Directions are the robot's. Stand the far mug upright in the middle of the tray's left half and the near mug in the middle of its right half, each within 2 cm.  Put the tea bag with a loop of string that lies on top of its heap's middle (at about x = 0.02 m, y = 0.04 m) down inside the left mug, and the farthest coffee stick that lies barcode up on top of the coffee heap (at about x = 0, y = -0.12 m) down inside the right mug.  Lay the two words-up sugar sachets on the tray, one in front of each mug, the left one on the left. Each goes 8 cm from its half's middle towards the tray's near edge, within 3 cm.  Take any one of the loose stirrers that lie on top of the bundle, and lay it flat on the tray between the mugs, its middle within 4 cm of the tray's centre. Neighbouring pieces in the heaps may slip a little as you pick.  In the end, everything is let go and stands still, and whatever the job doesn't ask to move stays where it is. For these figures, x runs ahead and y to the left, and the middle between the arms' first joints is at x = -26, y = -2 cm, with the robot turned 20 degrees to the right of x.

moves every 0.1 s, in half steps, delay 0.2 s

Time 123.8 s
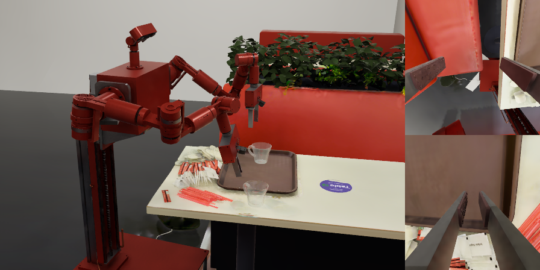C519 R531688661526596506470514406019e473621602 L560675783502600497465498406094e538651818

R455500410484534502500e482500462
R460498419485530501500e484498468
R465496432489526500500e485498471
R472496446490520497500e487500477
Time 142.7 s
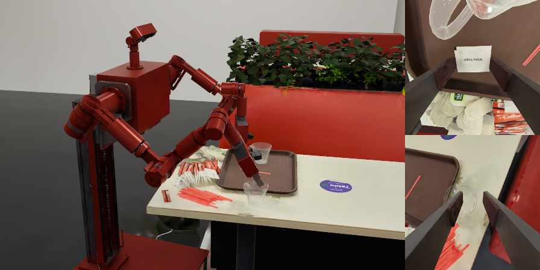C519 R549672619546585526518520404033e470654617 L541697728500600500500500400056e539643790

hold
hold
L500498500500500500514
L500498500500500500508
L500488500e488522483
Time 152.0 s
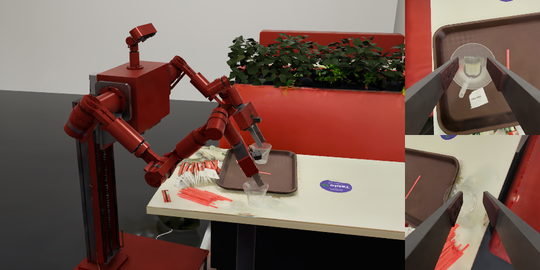C519 R549672619546585526518520404033e470654617 L564675723551584481466500406047e534653788

L500484500
L500494500
hold
hold
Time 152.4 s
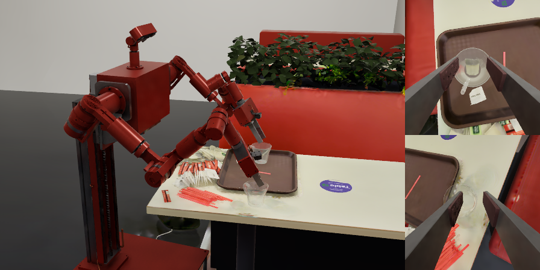C519 R549672619546585526518520404033e470654617 L563673723550584482466500406047e534653786

L505498519502498506500e505498507
L514492567508496516500e515490529
L517482617511496526500e525482552
L512470638510498528500e528478566
L505466626506502523500e522478562
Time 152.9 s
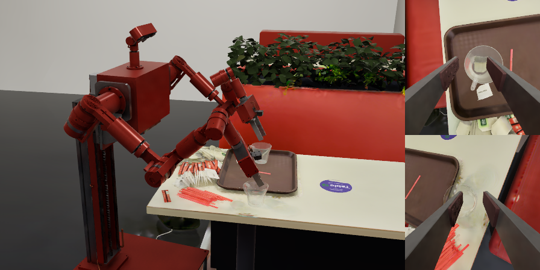C519 R549672619546585526518520404033e470654617 L565671737541590487468501405047e535651790

L500474583503504514500e513484542
L500488534500502506500e506492517
L499496504
hold
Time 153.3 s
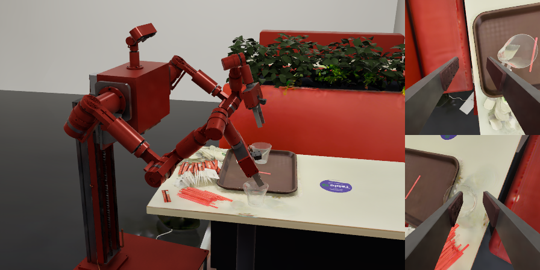C519 R549672619546585526518520404033e470654616 L566666755530595489467500406047e539648799

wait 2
R506516504500492500500e497502499
R517550511498476501500e495506491
R521576516500466500500e493506486
R515564512502472499500e493506488
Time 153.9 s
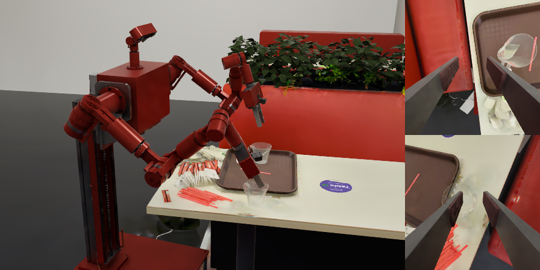C519 R551677620544585529525519405033e469655616 L566666755530595489467500406047e539648799

R506528504500488500500e498502494
R500506500
hold
hold
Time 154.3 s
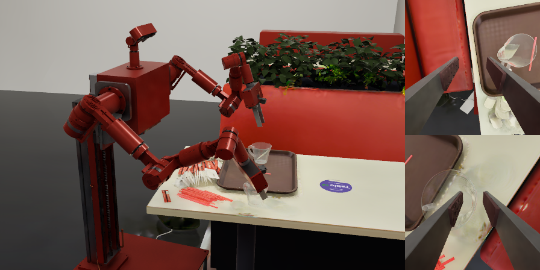C519 R552686622540585534537519409033e468656614 L566666755530595489467500406047e539648799

hold
R500500500500500500468
R500500500500500500468
R500500500500500500483
R500500500500500500494
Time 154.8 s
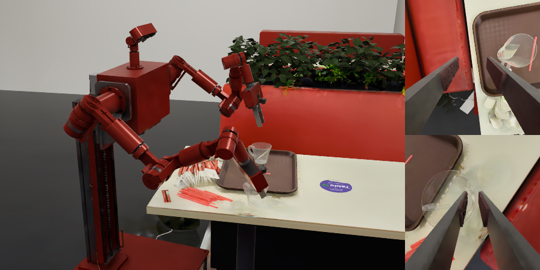C519 R552686622540585534537519409007e468656614 L566666755530595489467500406047e539648799

R500500500500500500494
R500500500500500500494
R500488500
R500476500
R502470499
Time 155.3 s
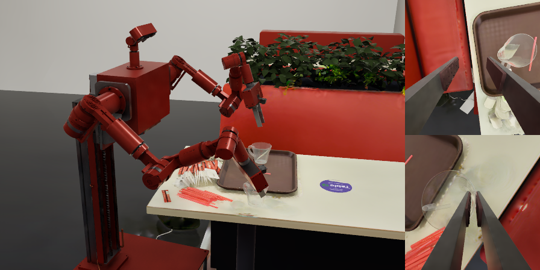C519 R552684622540585534537519409007e469655614 L566666755530595489467500406047e539648799

R502470499
R500470500
R500470500
R500474500
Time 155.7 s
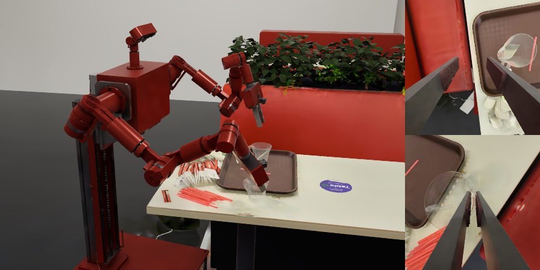C519 R552678622539585534537519409007e470652614 L566666755530595489467500406047e539648799

R500486500
hold
hold
hold
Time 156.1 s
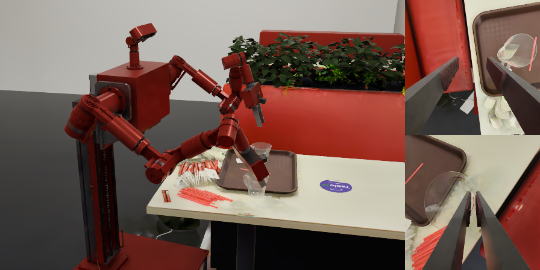C519 R552676622540585534537519409007e472649616 L566666755530595489467500406047e539648799

R520504555505496502495e510492526
R547512677508484505495e526472584
R551514769508474505495e531456627
R526508731504478505495e520460608
R506500604501490502495e507480549
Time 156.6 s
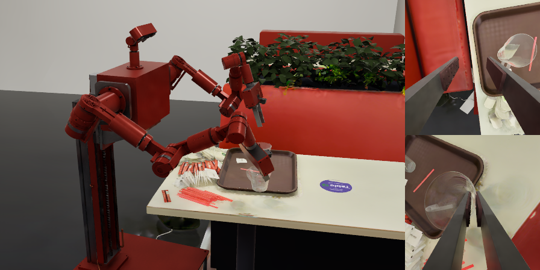C519 R559678653533585541545525414007e474646624 L566666755530595489467500406047e539648799

R502498518
hold
hold
hold
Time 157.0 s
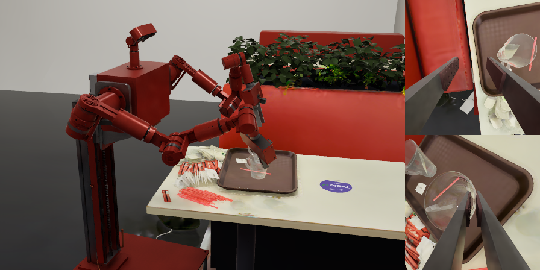C519 R560679666530585543548525416007e476642634 L566666755530595489467500406047e539648799

R501510502e498506501
R503532503e494518502
R503538503e494520502
R500522500e496512501
R498506501
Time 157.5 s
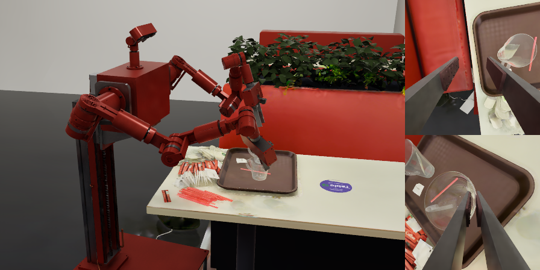C519 R560683667530585543549525416007e476644635 L566666755530595489467500406047e539648799

hold
hold
hold
R500500500500500500540
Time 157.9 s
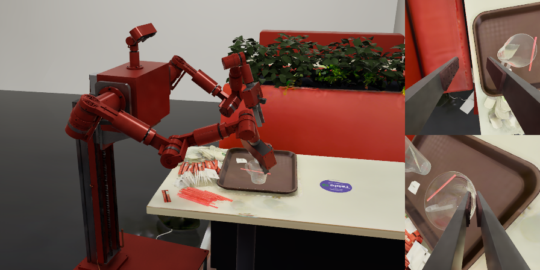C519 R560684666530585543549525416007e475645635 L566666755530595489467500406047e539648799

R500500500500500500540
R500488500500500500534
R500476500500500500514e505486479
R502470499e506482475
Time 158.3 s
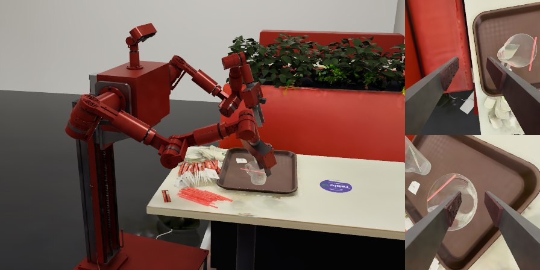C519 R561683666531585543548525416050e476644634 L566666755530595489467500406047e539648799

R501472496
R501472497
R500472500
R500472500
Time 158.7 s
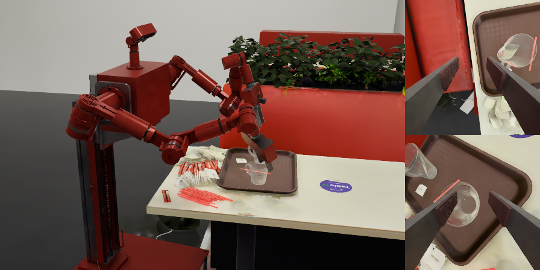C519 R561677667531585543549525416052e477640631 L566666755530595489467500406047e539648799

R500472500e504480482
R500484500e502488482
R501496496
hold
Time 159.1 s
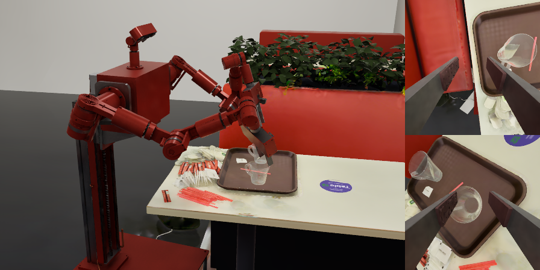C519 R561671667531585544549525416052e478637630 L566666755530595489467500406047e539648799

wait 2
R492500507498494501500e500500500
R471500525492476501500e502492499
R445502541485454499500e502484499
R419506546479436501500e504476499
